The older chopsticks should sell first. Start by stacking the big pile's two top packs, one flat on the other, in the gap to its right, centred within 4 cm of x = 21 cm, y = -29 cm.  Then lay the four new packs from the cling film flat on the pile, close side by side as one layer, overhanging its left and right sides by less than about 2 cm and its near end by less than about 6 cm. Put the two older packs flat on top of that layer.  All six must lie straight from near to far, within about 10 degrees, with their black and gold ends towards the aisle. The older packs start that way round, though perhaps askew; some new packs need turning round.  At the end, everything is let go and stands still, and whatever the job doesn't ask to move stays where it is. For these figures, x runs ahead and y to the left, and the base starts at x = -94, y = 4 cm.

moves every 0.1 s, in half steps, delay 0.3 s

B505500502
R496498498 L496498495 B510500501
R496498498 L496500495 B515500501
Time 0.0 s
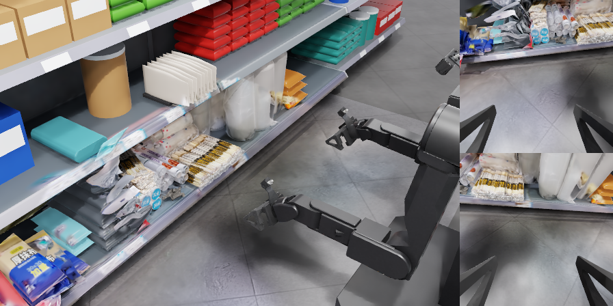C534 R597754667440553560563485576099e691731598 L513758556430554546561513578100e602732479

R496498498 L498500494 B518499501
R496498498 L498500494 B520499501
R496498498 L496500495 B520499501
R497498500 L498498497 B520499501
B520498501
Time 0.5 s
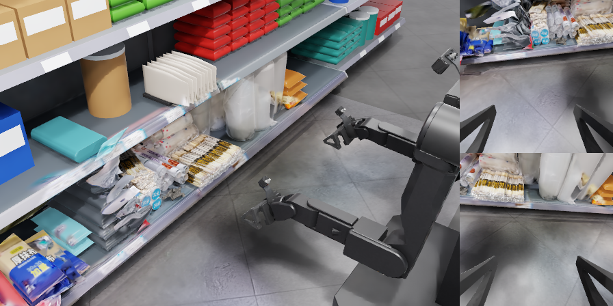C534 R594754669440553560563485576099e689731599 L511758557430554546561513578100e600732480

B520498501
B520498501
B520498501
B520498501
B520498501
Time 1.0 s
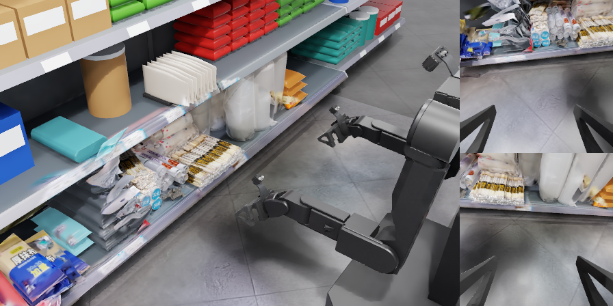C534 R589754673440553560563485576099e684731603 L506758561429554546561513578100e595732484

B521498501
B521498501
B521498501
B520498501
B520499501
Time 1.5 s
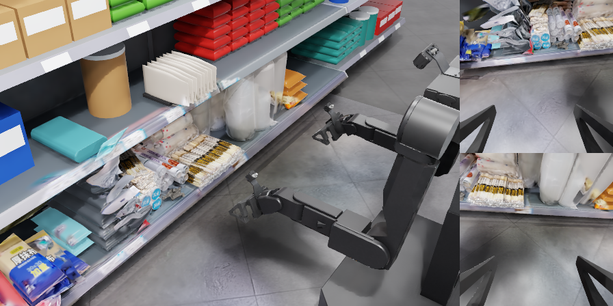C534 R584754676440553560563485576099e680731607 L502758565429554546561513579100e591732488

B520499501
B520499501
B520498501
B520498501
B520498501
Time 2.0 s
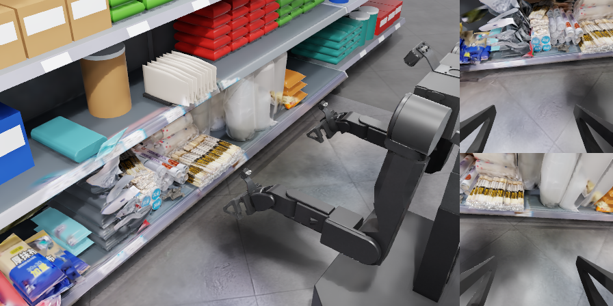C534 R579754681440553560563485576099e674731611 L496758569429554546561513579100e586732492

B520498501
B520498501
B520498501
B520498501
B520498501
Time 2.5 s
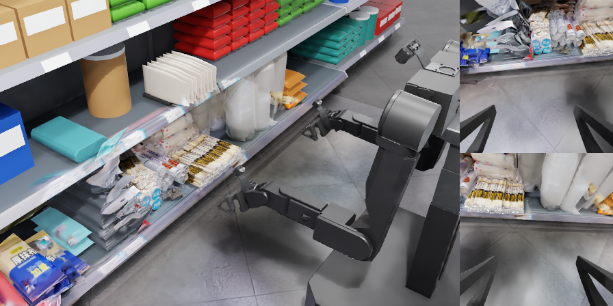C534 R574754684440553560563485576099e670731615 L492758572429554546560513579100e581732495

B520498501
B520498501
B521498501
B521498501
B521498501
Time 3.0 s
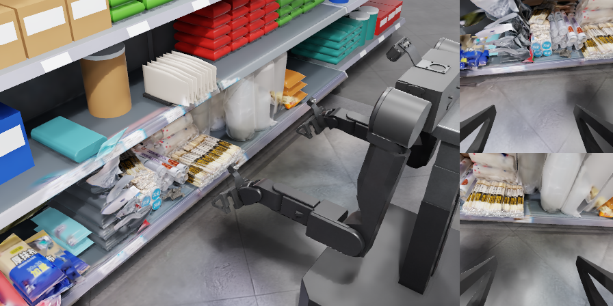C534 R570754688440553560562485577099e665731619 L487758576429554546560513579100e577732499

B520499501
B520499501
B520498501
B520498501
B520498501
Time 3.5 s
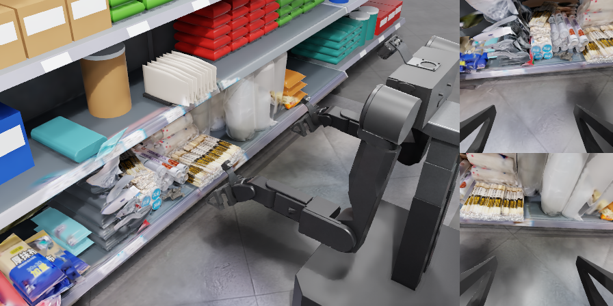C534 R564754692440553559562485577099e660731623 L482758579429554545560513579100e572732503

B520498501
B520498501
B520498501
B520498501
B520498501
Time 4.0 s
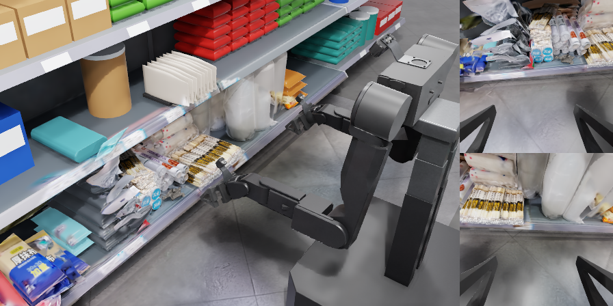C534 R560754695440553559562485577099e655731627 L478758583429554545560513579100e568732507

B520498501
B520499501
B520499501
B520499501
B520498501
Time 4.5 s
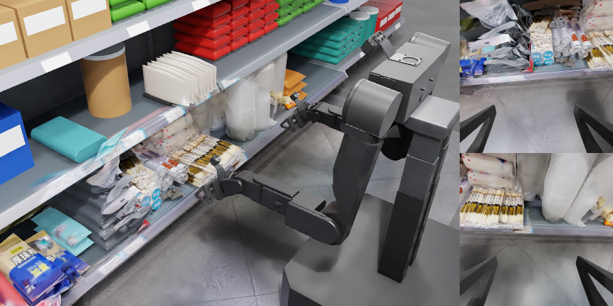C534 R555754699439553559562485577099e651731631 L473758586429554545560513579100e563732510

B521498501
B521498501
B521498501
B520498501
B520498501
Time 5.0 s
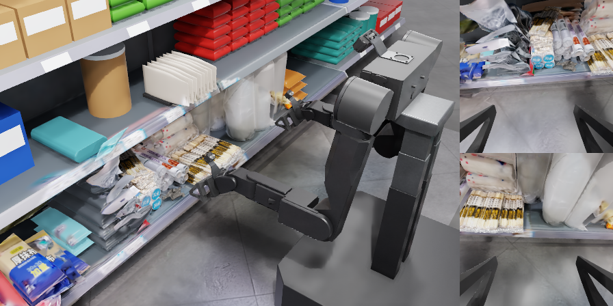C534 R550754703439553559562485577099e646731634 L468758590429554545560513579100e558732514

B520498501
B520498501
B520498501
B520498501
B520498501
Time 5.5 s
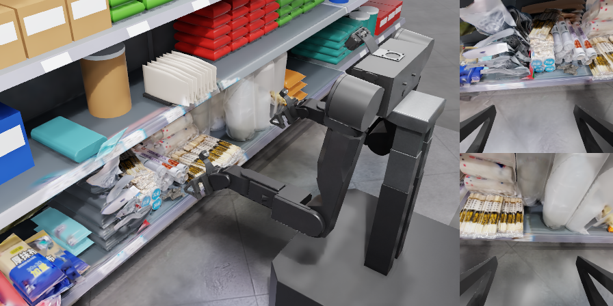C534 R545754706439553559562485577099e641731638 L463758594429554545560513579100e554732518

B520498501
B520498501
B520499501
B520499501
B520499501
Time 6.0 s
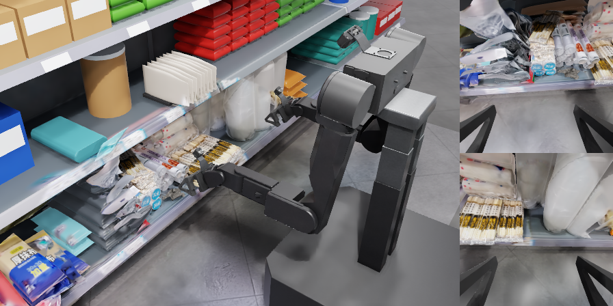C534 R539754711439553559562485577099e635731643 L458758597429554545559513579100e548732522

B520498501
B520498501
B521498501
B521498501
B521498501
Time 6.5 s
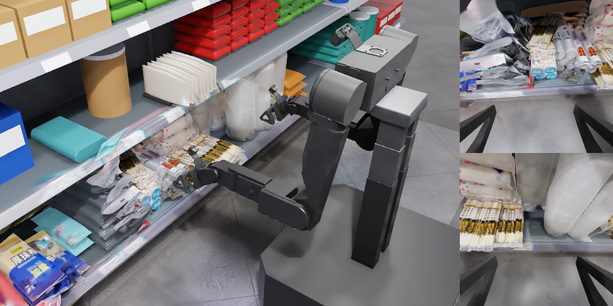C534 R534754714439553559562485577099e630731646 L453758601429554545559513580100e544732526

B520498501
B520498501
B520498501
B520498501
B520498501
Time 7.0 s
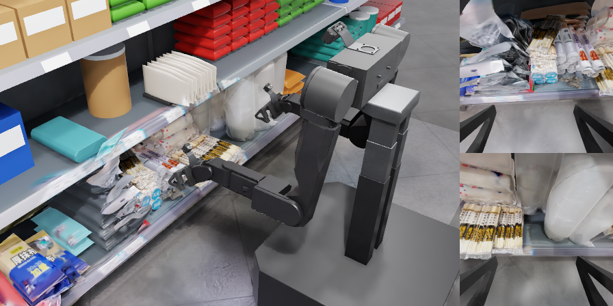C534 R529754718439553559561485577099e626731650 L449758604429554545559513580100e539732529

B520499501
B520499501
B520499501
B520498501
B520498501
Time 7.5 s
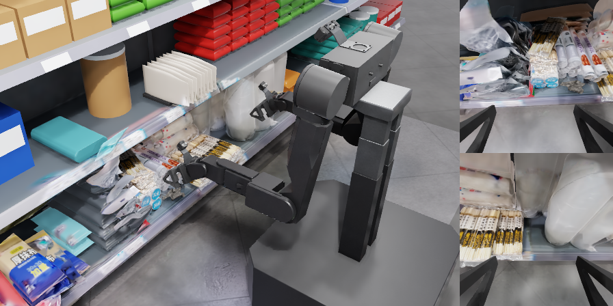C534 R524754721439553559561485578099e621731654 L444758608428554544559513580100e535732533

B520498501
B520498501
B520498501
B515499501
B511499501
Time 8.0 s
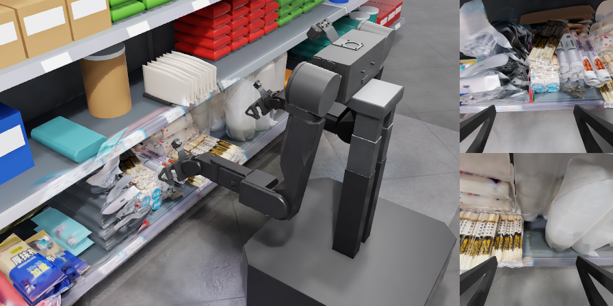C534 R519754725439553558561485578099e616731658 L439758611428554544559513580100e530732536

B506499501
hold
hold
hold
hold
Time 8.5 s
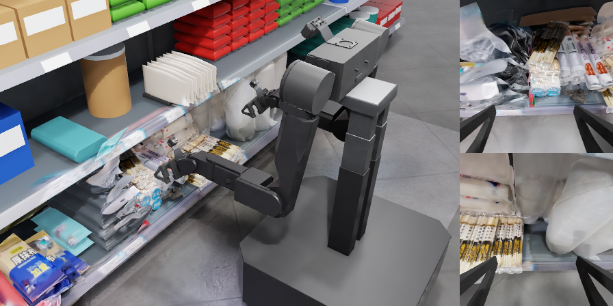C534 R516754727439553558561485578099e613732660 L436758614428554544559513580100e527733539

R500514500e500514500 L500514500e500514500
R500528500e500528500 L500528500e500528500
R500540500e500540500 L500542500e500540500
R499552498e500552500 L500552500e500552500
R499562498e500562500 L500560500e500560500
R500570500e500568500 L500568500e500568500
R501576502e500576500 L499576498e499576498
R502584499e500584500 L500584497e499584498
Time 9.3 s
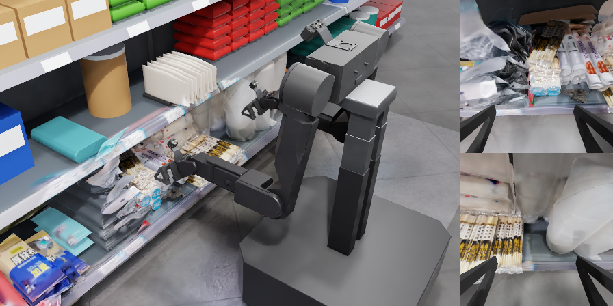C534 R516757727438553558561485578099e613734660 L436760614428554544559513580100e527734539

R500584497e500592500 L500584497e498592497
R500584497e501600502 L502584499e498600497
R500582497e502606503 L502582499e498608497
R500582497e504614505 L502582499e499616496
R500582497e505622506 L502582499e497622492
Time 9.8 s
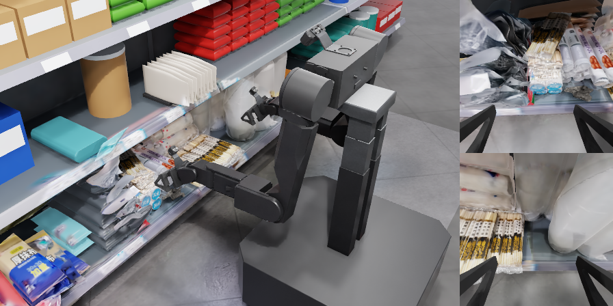C534 R516764727438552558561485578099e612738660 L435767613428553544559513580100e527738539

R500572497e506618508 L502572499e496618491
R502560499e507612510 L502558499e495614489
R499548498e508608511 L501548502e495610489
R499544498e508604511 L500544503e495606489
R499542498e508600511 L500538503e495602489
